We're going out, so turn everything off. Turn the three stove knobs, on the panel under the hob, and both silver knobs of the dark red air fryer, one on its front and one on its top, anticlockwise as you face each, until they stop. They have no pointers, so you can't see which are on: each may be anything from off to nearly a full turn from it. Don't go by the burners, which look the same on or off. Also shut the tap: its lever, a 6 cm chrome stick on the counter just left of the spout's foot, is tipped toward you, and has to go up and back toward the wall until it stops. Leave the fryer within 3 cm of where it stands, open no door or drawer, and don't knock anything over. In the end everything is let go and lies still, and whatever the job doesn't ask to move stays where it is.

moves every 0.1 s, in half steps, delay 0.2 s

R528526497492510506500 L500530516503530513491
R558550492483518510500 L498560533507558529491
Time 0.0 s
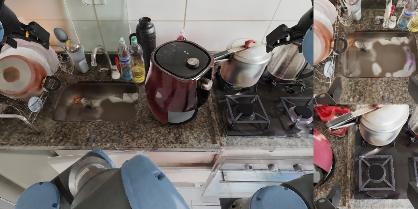C550 R592587372500588548600501498087 L408584373498586551600503500088

R597586483472530520500 L498588549512588544481
R611600474469534527500 L497594553514594551489
R625614463470542538500 L499596555515600555479
R624614456473544543500 L499594553517598556489
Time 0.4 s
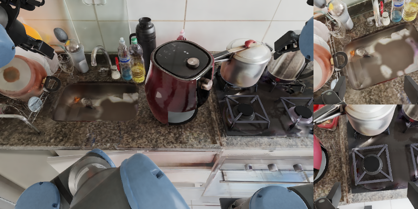C550 R603597370498592538599508485087 L408594379501583555591522465074

R621614445479546551500 L500588551519596556479
R618614440482546555500 L500584549521594559489
R613614433493548562500 L498580549524594562479
R611614433498550565500 L501578548526592562488
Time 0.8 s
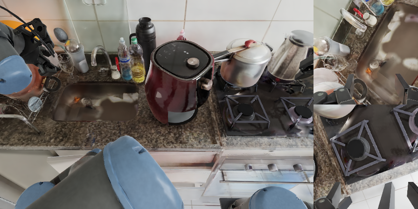C550 R627620360477594525582533453087 L408612390509578562534556425048

R606612427508554568495 L501576546528592562478
R605612427514556569495 L502572544529590565489
R596610427524556568490 L502568542531586565479
R593608430529558567495 L502566542533586568489
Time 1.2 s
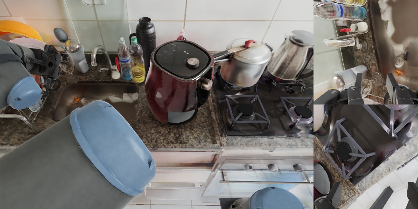C550 R647640348451578540543561434082 L408626398517572568465569436025

R586608435534560562490 L502562542535584568478
R582610436537562561495 L503558540537582569489
R573620440539564557490 L503556538540580570486
R570628443539564557495 L503554538542578570500
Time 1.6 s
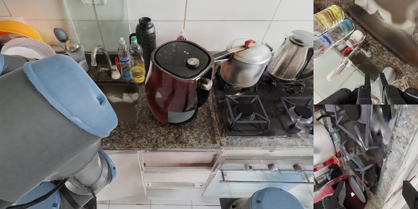C550 R663659336447544572490581442072 L408637406525565571416551483003

R551646453536564554489 L504568550530552546500
R541660459535562552494 L507582562513524522500
R511670474525558549493 L511586571
R496672483520552546500 L509578570
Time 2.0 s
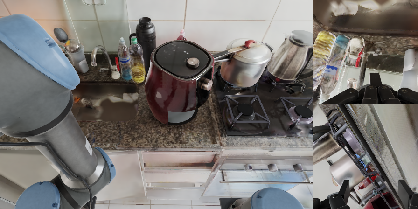C550 R672680328467513594449581471064 L409646413530560574405521522000

R470660497508542541500 L508564566
R461650501505534536500 L510556560
R451626506499524529500 L508540551
R447612507498518526500 L507534545
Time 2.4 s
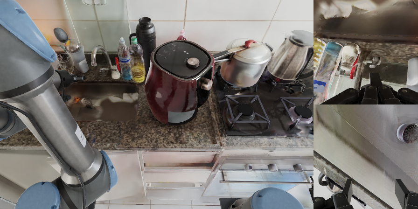C550 R670713325499497600422563501060 L411661426530560574405521522000

R451586508495512519500 L503518528
R453572507496510517500 L503510513
R472538503498504508500
R487518501
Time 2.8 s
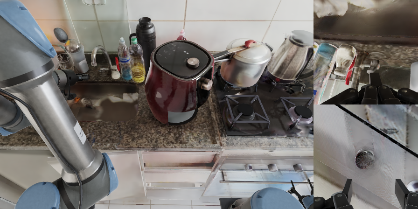C550 R661730326509500600414551508060 L412665432531560574405521522000

hold
hold
hold
hold
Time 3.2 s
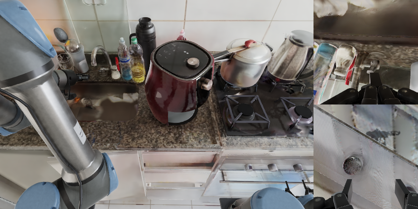C550 R660733327509500600414550508060 L412665432530560574405521522000

R523496506501500521500 L508518518
R544492515504498540500 L517536539
R556488530506494567500 L526552562
R552490542508492578500 L530554569
R535492550505492580500 L527546573
R521494550505494573500 L526538570
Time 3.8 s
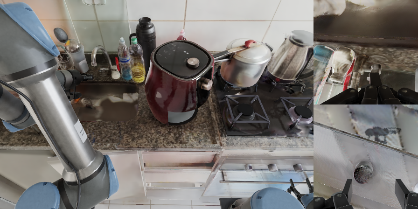C550 R668732331507500600402517507060 L415672441530560574405521522000

R507496545502494558500 L513520563
R504496540502496550500 L509510556
R502496523500498527500 L500496549
R501496511501500513500 L501494546
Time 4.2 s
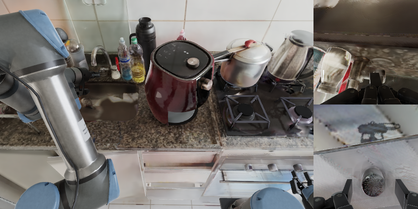C550 R670731338504500600402480503060 L419677452530560574405521522000

L500490541
L501492537
L501494531
L500496525
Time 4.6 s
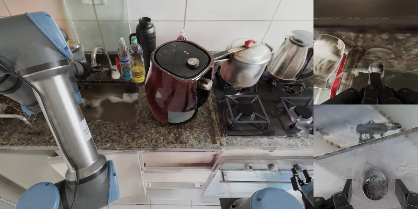C550 R671731340503500600404472503060 L419676460530560574405521522000

L502496519
L502496517
L501498513
L500500508
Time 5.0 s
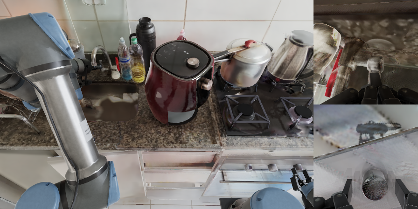C550 R670731340503500600404472503060 L419674465530560574405521522000

L499502506
L501502506
L501502504
hold
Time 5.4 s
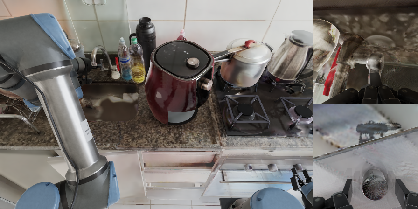C550 R670731340503500600404472503060 L419674466530560574405521522000

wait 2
L500500500
L500500502
L499500504
L501500506
L501500504
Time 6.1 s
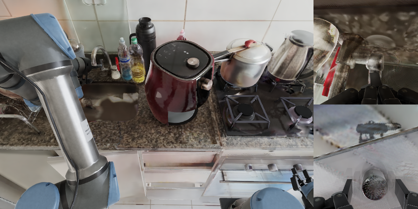C550 R670731340503500600404472503060 L419675467530560574405521522000

L501500504
L500500500
hold
L500498490
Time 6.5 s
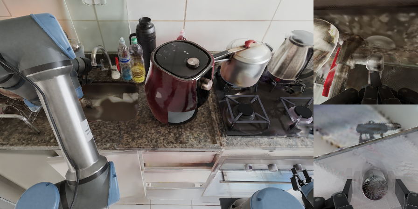C550 R670731340503500600404472503060 L419675467530560574405521522000

L498496481
L498496483
L498496491
L498496500
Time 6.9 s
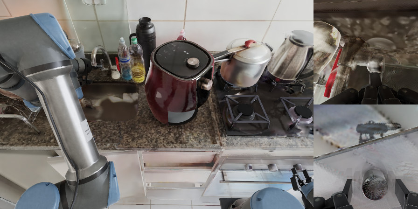C550 R670731340503500600404472503060 L419675464531561573405521522000

L498496500
R504502501500500500490 L490486467
R508504500500500500490 L482478432
R510504500499500489490 L470464388
R508502500499500479500 L465456368
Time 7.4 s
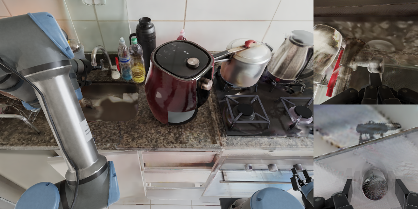C550 R671731340503500600404472503055 L418674461531560574405521522000

R506498499499500461500 L462442353
R506494499500500451500 L465436349
R502494500498500442500 L470422353
R502494500498500440500 L475412358
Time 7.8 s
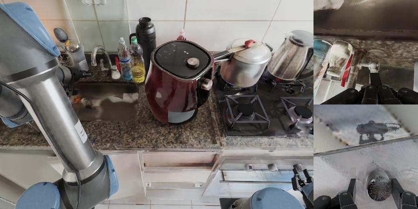C550 R672731340503500600401487503050 L412666437531560574405521522000

R501492502499500438500 L492390374
R500492502499498438500 L507378386
R498494501498500440500 L534364405498500501500
R500494502498500442500 L549362417495500503500
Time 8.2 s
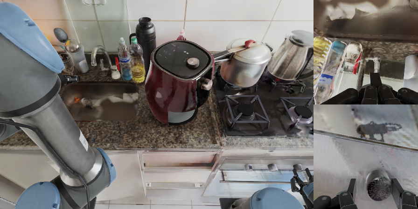C550 R672730340503500600404528503050 L409646410531560574405521522000

R498496501499500454500 L572362433484500508500
R495500503498500465500 L581366440474502512500
R496500501498500481500 L601374449468502515500
R498498501500500492500 L608380455468502515500
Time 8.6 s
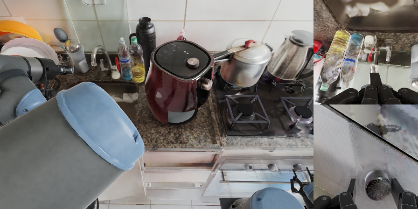C550 R671730340503500600416554503050 L418625398529566570404520521000

L626392465469502515500
L631398470469502515500
L644414476470502513514
L645422480470502513507
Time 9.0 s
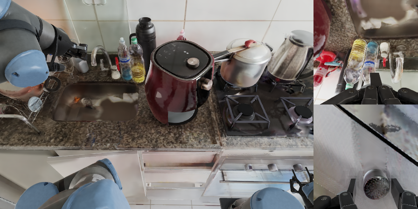C550 R671730340503500600419558503050 L442601390522582553403514519000

L654438484470502513518
L657446489470502513506
L664462493470502513523
L666470496470502513515
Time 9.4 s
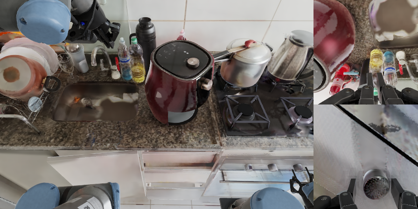C550 R671730340503500600419558502050 L465590387516591538402510518012

L667488498468502515524
L667494500468502515513
L658512502468502515524
L648520501469502515514
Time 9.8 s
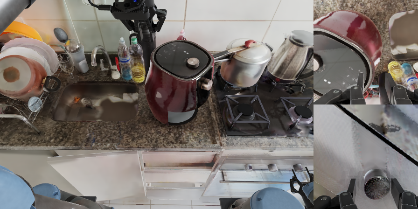C550 R671730340503500600419558503050 L495585386509598519402505518036

L625532502477502511515
L611536503484502506500
L584542500493500502500
L570542501
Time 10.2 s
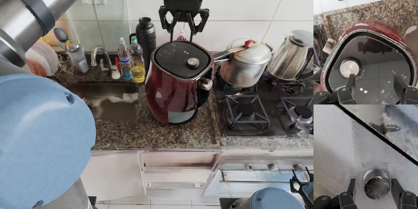C550 R671730340503500600419558502050 L522589386501600501402500519059

L537528499
L516514500
hold
hold
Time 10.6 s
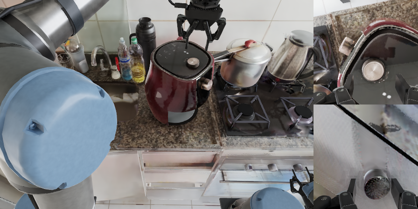C550 R671730340503500600419558502050 L531594387500600500402500518059

R496504499501500521500 L501518506500532500500
R494506501502500544500 L500534510500566500500
R487508501502500560500 L499548514500594500500
R484508500501500562500 L497546514500598500500
R484508498501500531500 L499540512500592500500
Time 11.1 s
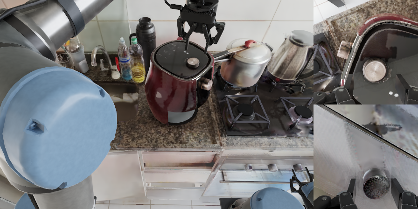C550 R670730340503499600409540503050 L531599388500600500413500549059

R488508499500500502500 L498536510500586500500
R492508500497500468500 L499532506500572502500
R496508499498500458500 L497532503500568502500
R496508499497500452500 L500518502500540500500
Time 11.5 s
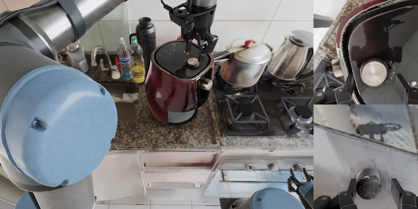C550 R668731340503500600406533503050 L531606390500600500451500587059

R498508500498500450500 L500510500500518500500
R498508500497500452500
R500506498498500450500
R502502499499500461500
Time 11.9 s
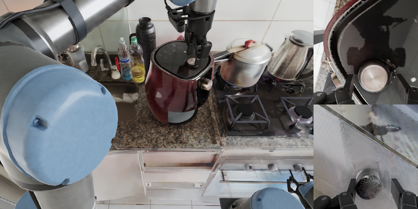C550 R668732340503500600418557503050 L531608390500600500467500594059

R507498498500500467500
R507498498500500484500
R504500499500500492500
hold
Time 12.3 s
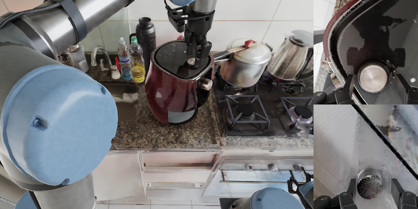C550 R669732340503500600434575502050 L531608390500600500467500594059

hold
hold
hold
R502500499501500546500 L502510500
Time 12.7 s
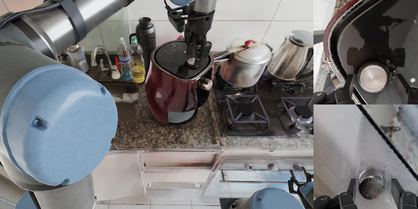C550 R669731340503499600436577502050 L531608390500600500467500594059

R505498497503500589500 L502518499
R505498497502500624500 L502516500500500500487
R502498499502500624500 L500508500500498500487
R502498500502500624500 L500500502500492500488
R502498500505500623500 L500500500500484500500
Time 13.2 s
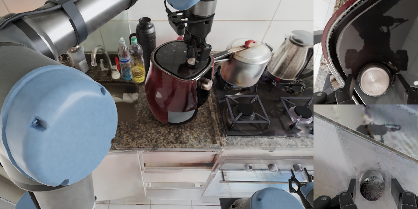C550 R670731340503500600406533503050 L531610390500600500467500594052

R500498500505500623500 L500500500500452500500
R500498500505500623500 L502500500500422500500
R500506498502500624500 L502500500500388498500
R506508499502500624500 L502500500500376498500
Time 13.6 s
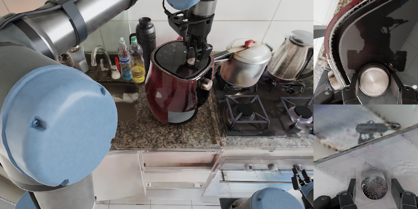C550 R670731340503500600410457502050 L531610390500600500450499587046

R506508499502500558500 L502500500500366498500
R506506499500500492500 L500500500498368500500
R505504497497500413500 L500500500498368500500
R509502498497500388500 L502500500500368500500
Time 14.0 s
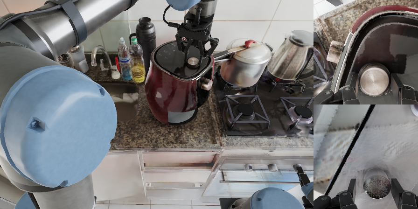C550 R671732340503500600447415501050 L531610390500600501404500527046

R509496498496500367500 L501502502500366500500
R511492499498500368500 L501502502500366500500
R507492498496502365500 L501502502500368500500
R506490499498500366500 L500502502500368500500
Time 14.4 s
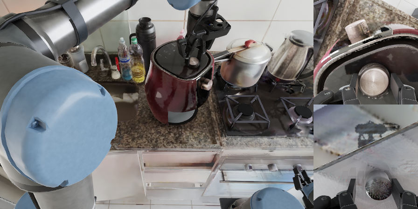C550 R672732340502500600405468502050 L531610389500600500415500447046

R504490499496502365500 L500502502500416500500
R500488500496500367500 L500502502500464500500
R498490500497502380500
R498494500497500394500
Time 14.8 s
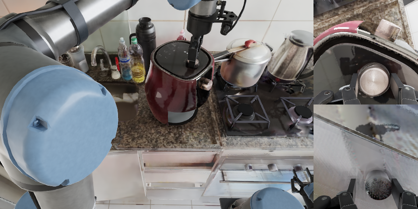C550 R672730340503500600419558502050 L531610389500600500468500405046

R498498500499500430500
R498502500499500452500
R498502500500500482500
R500502500500500492500
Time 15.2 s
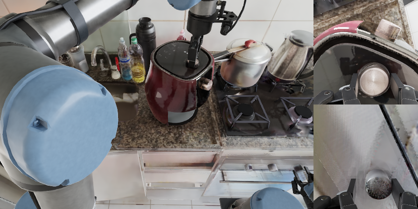C550 R671730340503500600456590501050 L531610389500600500468500405046

hold
hold
hold
hold
